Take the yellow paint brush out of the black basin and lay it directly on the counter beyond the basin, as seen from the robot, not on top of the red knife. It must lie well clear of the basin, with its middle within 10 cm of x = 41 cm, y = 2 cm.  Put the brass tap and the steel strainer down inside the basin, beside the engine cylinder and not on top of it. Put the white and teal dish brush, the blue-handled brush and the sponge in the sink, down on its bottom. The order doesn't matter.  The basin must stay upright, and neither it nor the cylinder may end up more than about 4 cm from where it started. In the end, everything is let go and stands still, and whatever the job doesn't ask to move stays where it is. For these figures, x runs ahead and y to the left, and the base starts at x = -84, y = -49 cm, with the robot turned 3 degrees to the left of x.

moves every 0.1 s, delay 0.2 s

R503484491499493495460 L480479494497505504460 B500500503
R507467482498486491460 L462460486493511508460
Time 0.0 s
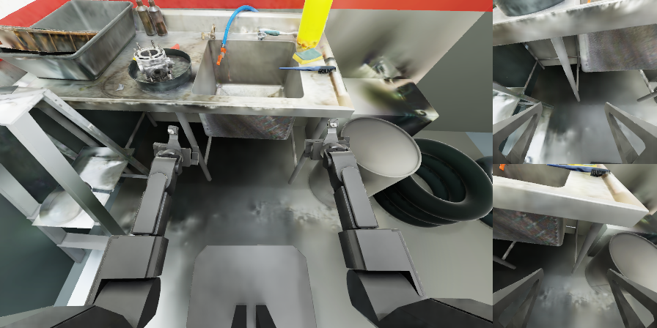C560 R572629354506553585599487501099e585605235 L439633347489557582599516502099e430604230

R513457472496481487460 L437444481490515513460
R510460467492478485481 L433451473484517513474
R503466466490476486500 L442461471480518511490
R501471466490475487500 L445465472479517510500
R503474466489476486500 L443462475480517509500
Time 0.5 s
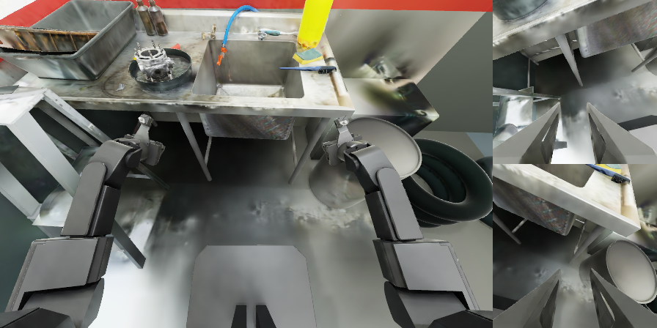C560 R574616340488566574589474537045e602597231 L420618334505579561592520466039e405590229

R504475465488476486500 L441462475479516509500
R502474466489476487500 L438465473477516511500
R504472469490476486500 L443466471476517510500e451412513
R503469470490476486500 L445467469476517510500e459409513
R503470469490475486500 L439467464475517513500
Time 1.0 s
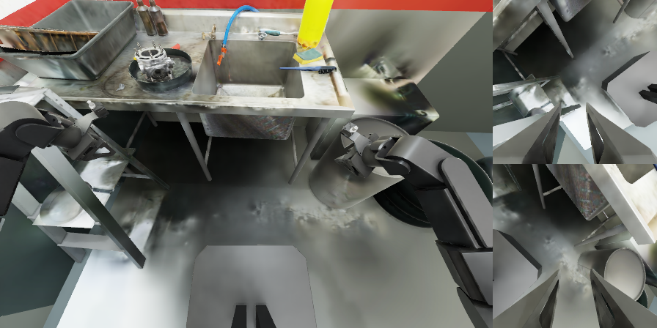C560 R575607320477585547558474577045e624580233 L398598320514596525571508430039e380559232

R502472468489475487500e540436523 L451470470480514507500
R504473467489476486500e536432525 L458475470482513506500
R508476468490477486500 L476483479487511504500
R503480471491480490500 L492488487491511500500e501464512
R499488481493487494500e510467514 L495494492495507500500
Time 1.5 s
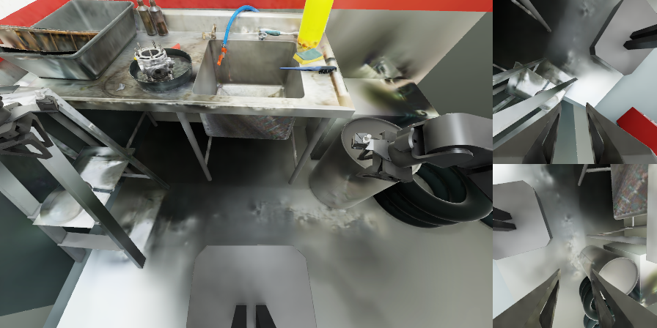C560 R578595303483597518516485598045e640556242 L381584306507600493548491413039e369525238

R500490490497493497500e509468511 L493500495498501502500
R504493496499497497500 L494503494
R500497497 L495503494
R499498498 L496503495
R499497499 L496503495
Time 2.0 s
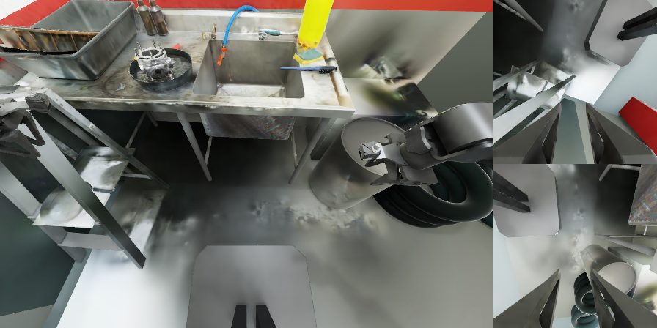C560 R577592298485599508503492600045e644545246 L381581306507599490542488410039e370518241

R499497500 L497503495
R499498500 L498502496
L499502498
hold
hold
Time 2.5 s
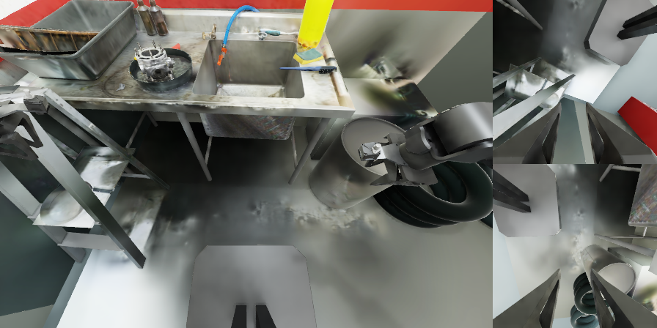C560 R577591298485599509502492600045e644545247 L379582304506599489543488411039e369518241

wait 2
B505500500
B510501499
B515501499
B519501499
B521502499
B521502499
B521502499
B521503499
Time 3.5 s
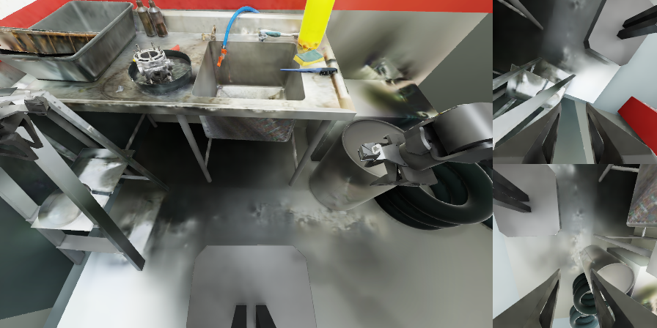C560 R579590294485599509504492600045e645543241 L382580305506599489541487410039e371516241

B521503499
B521503499
B521503499
B521502498
B521502498
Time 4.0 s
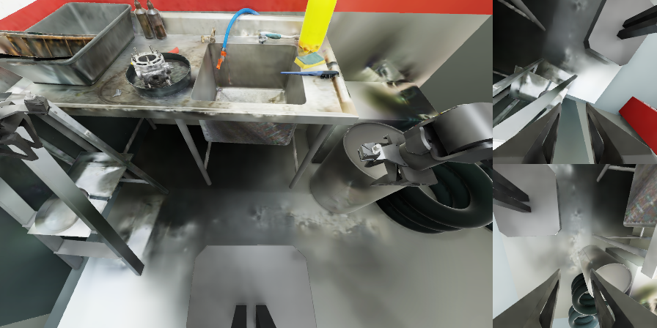C560 R578592298485599509503492600045e644545246 L380583307506599489542487410039e370518243

B521502498
B521502499
B521503499
B521503499
B521503499
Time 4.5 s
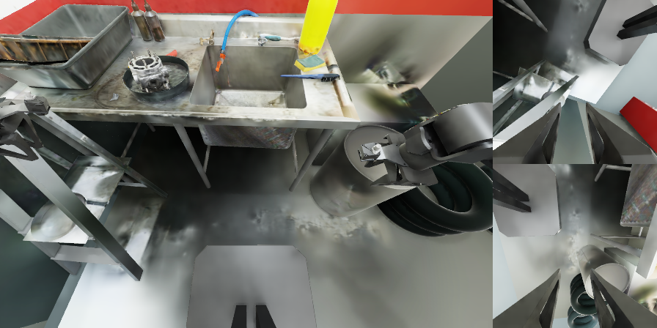C559 R576593295486599509505492600046e641546242 L379584307506599489540487409039e367519244

B521503499
B521503499
B521502498
B521502498
B521502499
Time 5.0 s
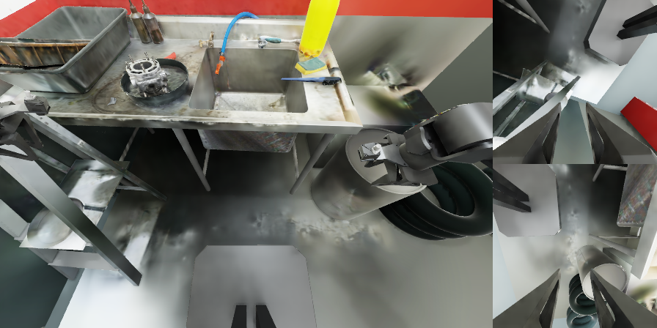C559 R573592300485599509503492600046e639545249 L375583309506599489542487410039e365518245

B521503499
B520503499
B520503499
B520503499
B521502498
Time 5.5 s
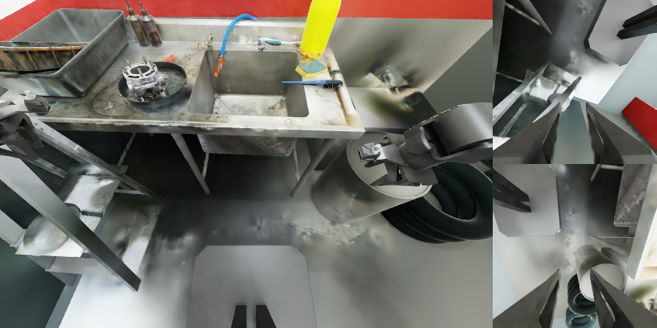C560 R571593301485599509503492600046e637546249 L374583310506599489542487410039e363519246

B521502498
B521502498
B521503499
B521503499
B521503499
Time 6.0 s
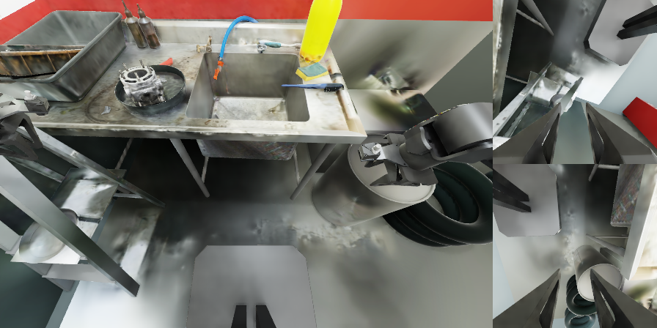C559 R576588299485599509503492600046e642541248 L379579309506599489542487410039e368514245

B521503499
B521502499
B521502498
B521502498
B521503499
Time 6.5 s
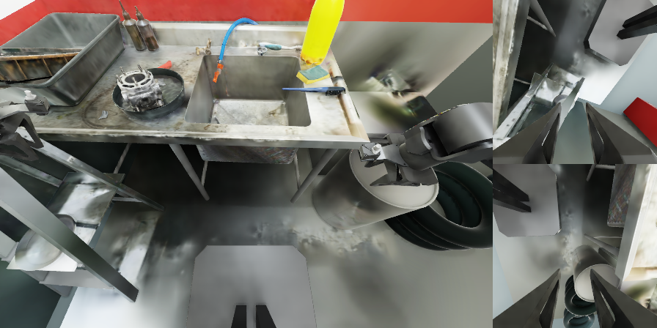C560 R574589297485599509503492600046e640542245 L377580307506599489542487410039e366516243

B521503499
B521503499
B521503499
B521503498
B521502498
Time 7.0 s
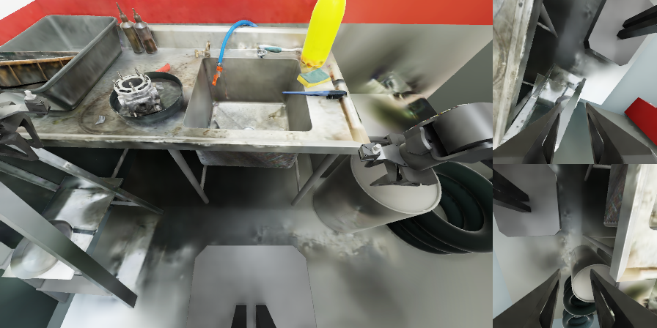C560 R570588297486599509504492600046e636541244 L373579307506599489541487410039e362514244

B521502498
B521502499
B520503499
B520503499
B520503499
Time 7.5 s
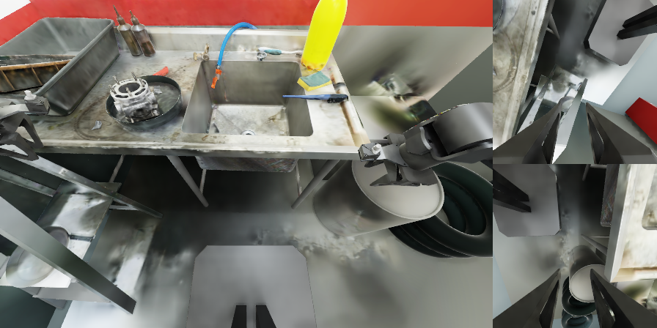C559 R574593302485599508501492600046e641546251 L377584307506599489544487411039e367520243

B521503498
B521502499
B521502499
B521502499
B521503498
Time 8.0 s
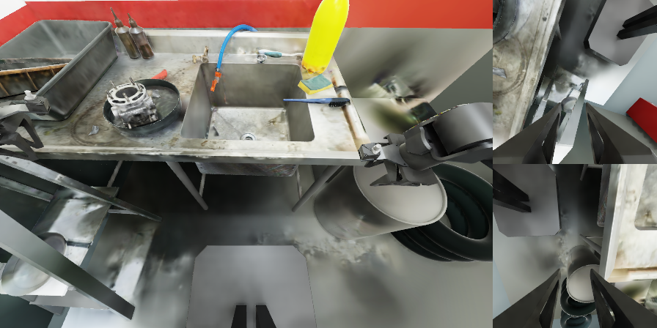C559 R575592298486599509504492600046e641544245 L377582308506599489541487410039e366518245

B521503498
B521503498
B521503499
B521502499
B521502499
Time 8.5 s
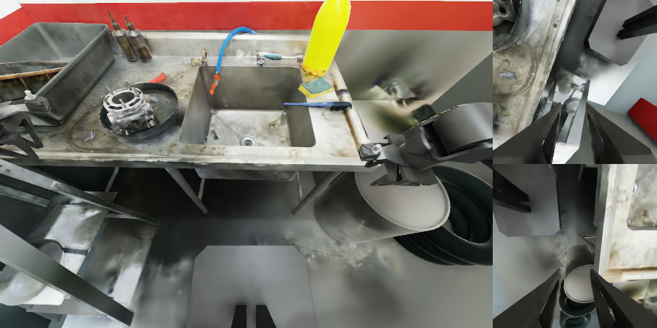C560 R575592296485599509503492600046e641545245 L378582305506599489542487410039e367518241

B521502499
B521503499
B521503499
B521503498
B521503498
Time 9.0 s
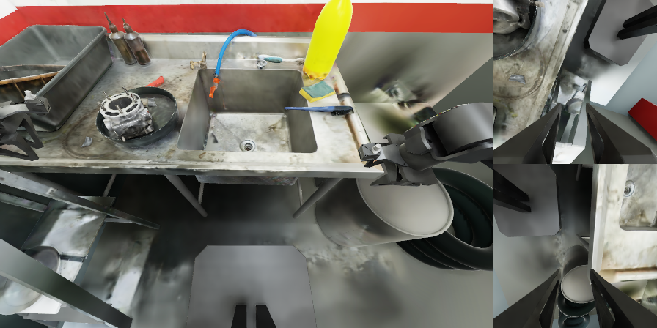C559 R573591300485599509502492600046e640544249 L376582307506599489543487411039e366517243

B520502499
B520502499
B520502499
B521503498
B521503498
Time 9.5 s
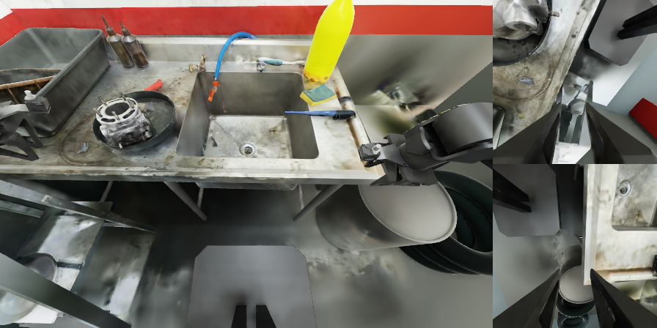C559 R574593296486599509504492600046e640546243 L377583306506599489541487410039e366519243

B521503498
B521503499
B521503499
B521502499
B521502499
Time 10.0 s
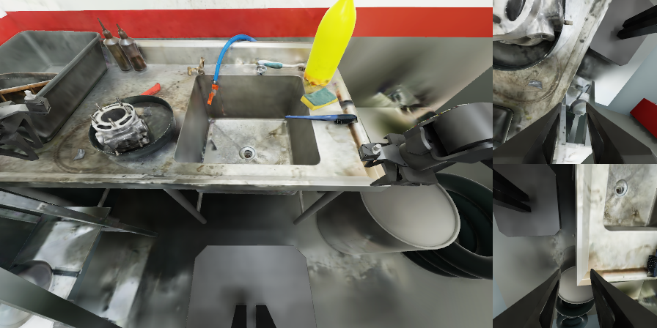C559 R575591297486599509505492600046e640544243 L377582310506599489540487409039e365517247

B521502499
B521502499
B521503498
B521503498
B521503498
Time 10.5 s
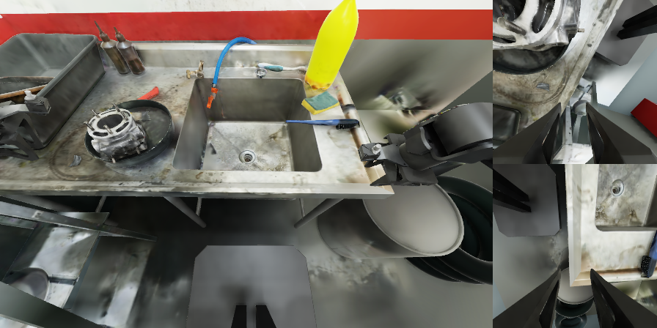C560 R579592295486599509504492600046e645545243 L382582306506599489541487410039e371518242

B521503499
B521503499
B520502499
B520502499
B520502499
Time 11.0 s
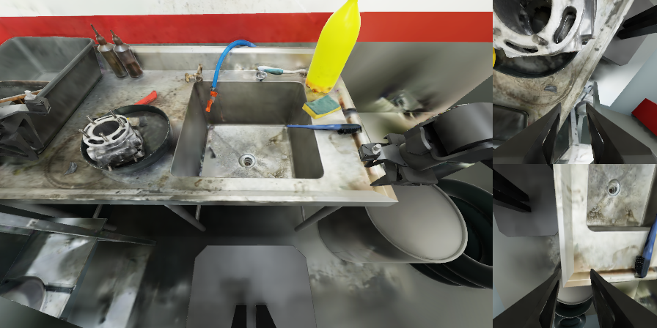C560 R574592297486599509504492600046e640545245 L377583308506599489541487410039e365518244

B521502499
B521503498
B521503498
B521503499
B521503499
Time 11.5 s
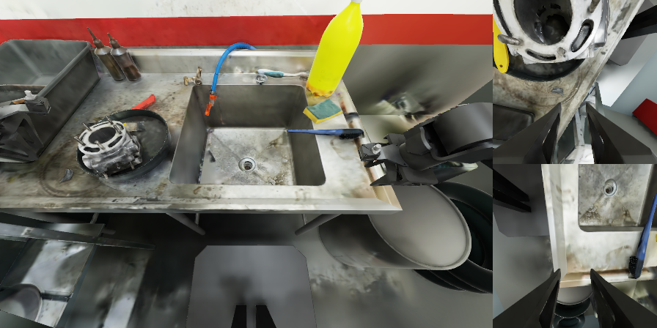C560 R574593296485599509503492600046e640546244 L377584306506599489542487410039e366519242

B521502499
B516502499
B511502499
B506501499
hold
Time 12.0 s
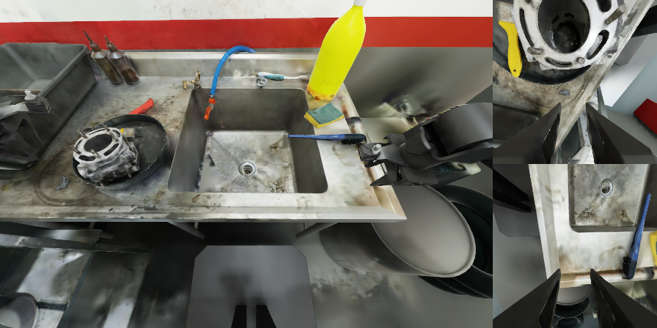C560 R576592296485599509503492600046e642545243 L378583304506599489542487410039e368519240

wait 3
B506501500
B511501500
B516501500
B520501500
B521500500
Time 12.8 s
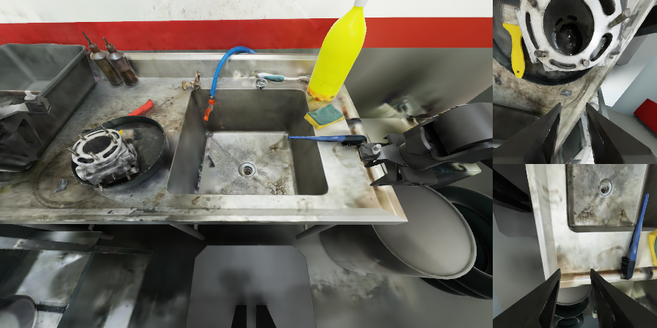C560 R574595291485599509503492600046e640548240 L376586300506599489542487410039e366521237

B521500500
B521499500
B521499500
B521499499
B521499499
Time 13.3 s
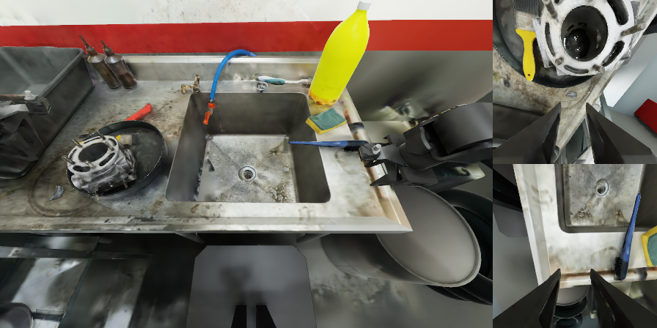C559 R578591297485599509503492600046e644544245 L381581307506599489542487410039e370517243

B521498500
B521498500
B520498500
B520498500
B520498500
